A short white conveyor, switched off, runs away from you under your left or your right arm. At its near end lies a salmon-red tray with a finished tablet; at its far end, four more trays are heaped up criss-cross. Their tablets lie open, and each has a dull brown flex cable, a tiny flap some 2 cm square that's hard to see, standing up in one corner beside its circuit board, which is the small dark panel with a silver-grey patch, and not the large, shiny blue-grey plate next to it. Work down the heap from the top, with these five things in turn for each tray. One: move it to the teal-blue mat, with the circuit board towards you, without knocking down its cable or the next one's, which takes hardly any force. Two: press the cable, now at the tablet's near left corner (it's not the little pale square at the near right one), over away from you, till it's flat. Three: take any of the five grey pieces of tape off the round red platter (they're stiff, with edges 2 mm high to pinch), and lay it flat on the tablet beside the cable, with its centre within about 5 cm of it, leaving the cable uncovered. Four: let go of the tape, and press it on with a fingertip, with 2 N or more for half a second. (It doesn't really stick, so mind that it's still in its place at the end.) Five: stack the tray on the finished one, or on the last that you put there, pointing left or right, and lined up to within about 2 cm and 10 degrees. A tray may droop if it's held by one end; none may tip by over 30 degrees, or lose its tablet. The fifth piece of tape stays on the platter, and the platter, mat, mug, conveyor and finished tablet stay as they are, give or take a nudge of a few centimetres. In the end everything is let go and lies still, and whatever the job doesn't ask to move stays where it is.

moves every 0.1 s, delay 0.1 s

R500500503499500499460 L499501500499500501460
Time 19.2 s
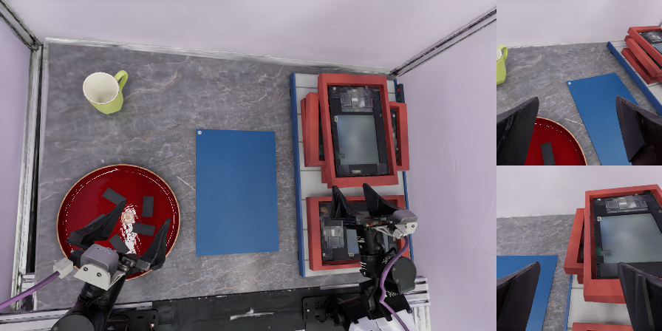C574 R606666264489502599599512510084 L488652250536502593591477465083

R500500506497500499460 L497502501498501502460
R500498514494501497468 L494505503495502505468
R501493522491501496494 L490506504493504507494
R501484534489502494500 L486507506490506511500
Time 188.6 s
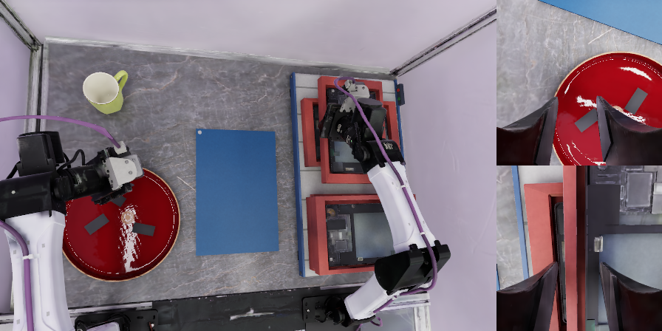C574 R611703313503578562600496501045 L477684269571565527536499407040

R496505493
R496507492497500500500
R496507492496500500500
R496507491496500500500
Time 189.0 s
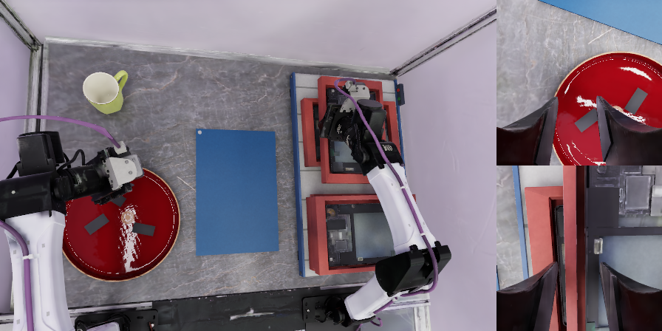C574 R611703313503577564600496500045 L477684269571565527536499407040

R496507491496500500500
R496507491496500500500
R496506491496500500500
R496507491496500500500
R497507491496500500500
R497506491496500500500
R497506491496500501500
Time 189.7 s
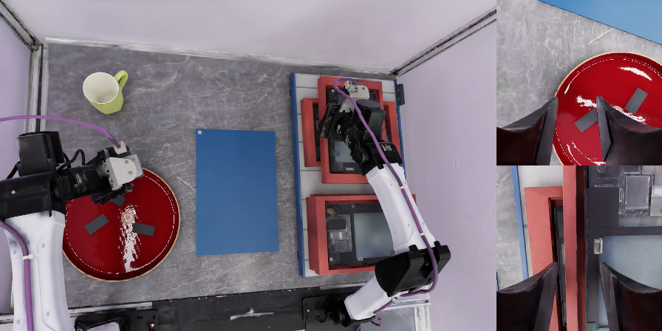C574 R611703313504577564600495500045 L477684269571565527536499407040

R497506491496500501500
R498506491496500501500
R497506492496500501464
R496505493496500501464
R493505495496499501474
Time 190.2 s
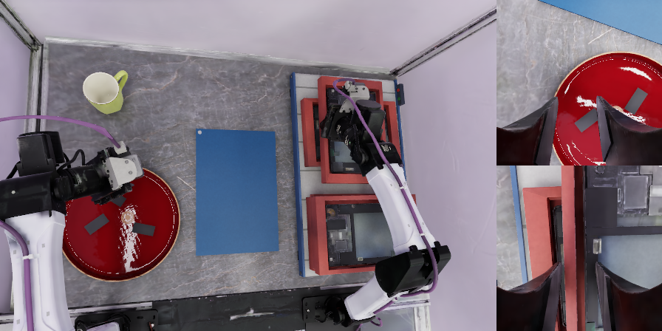C574 R610703313504577564600495500024 L477684269571565527536499407040

R496501497
R495501498498500500500
R494501500
R495504500498500499514
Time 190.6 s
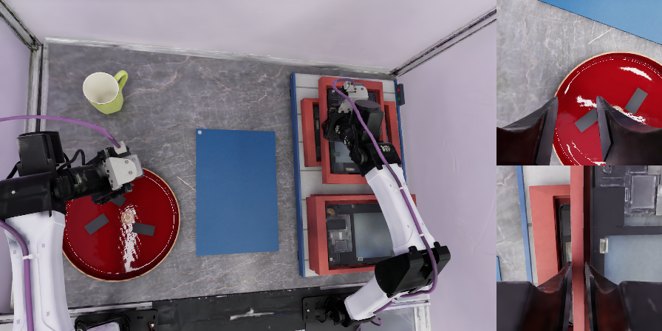C574 R609703313503577564600496500013 L477684269571565527536499407040

R495507499
R495508499
R499502505501500500489
R501498508502501500488
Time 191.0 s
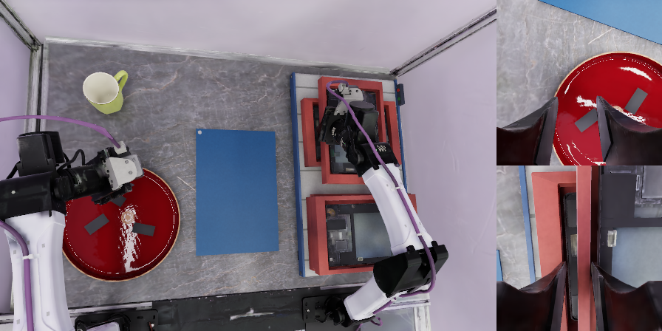C574 R608705310503579561600495501025 L477684269571565527536499407040

R500496509503500501491
R498493509504500501500
R498493509504499501485
R498494509504499501485
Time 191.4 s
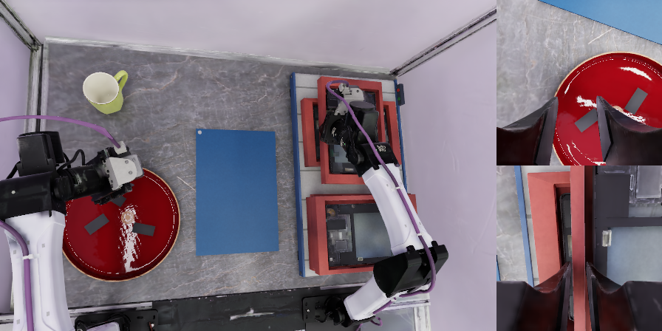C574 R609705310505579561600494500014 L477684269571565527536499407040

R498494509503499502488
R498494509503499502488
R498494509504499502488
R498494509504499502490
R498494509503499502490
R498494509503499502490
R498494509503499501490
R498494509503499501490
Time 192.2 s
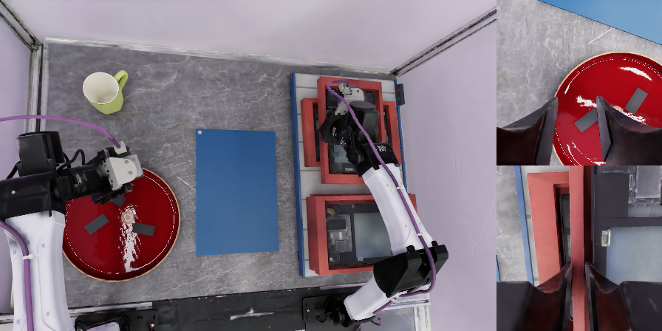C574 R608705310504579561600495500013 L477684269571565527536499407040

R498494509503500501490
R500494508503500500490
R501494506503500499490
R502494504503501499490
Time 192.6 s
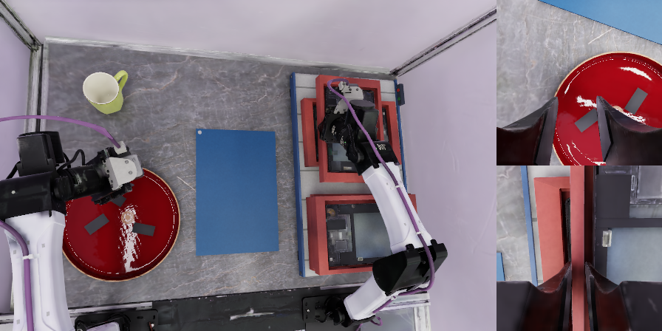C574 R607705311502579561600497501013 L477684269571565527536499407040

R503494504503501499490
R503494504503501499490
R503492505503501499490
R502490506504501499490
R503483509506501498490
R504476512509501498490
R504463514510501497490
R505451515511501497490
R506436512510501497490
